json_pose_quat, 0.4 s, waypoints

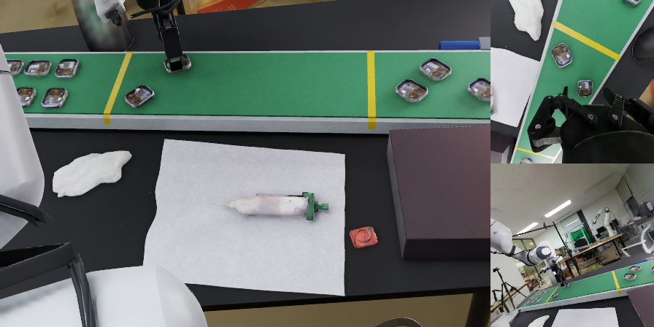R 686 78 80, -1 2 -100, 93 37 -1, 85. Camera -123 -204 748, 63 14 -76, 9 -99 -11
{"arm": {"position": [0.686, 0.078, 0.080], "rotation": [0.010, -0.561, -0.828, -0.003], "gripper": 0.085}}

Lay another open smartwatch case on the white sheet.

{"arm": {"position": [0.691, 0.074, 0.062], "rotation": [0.001, -0.546, -0.838, 0.000], "gripper": 0.086}}
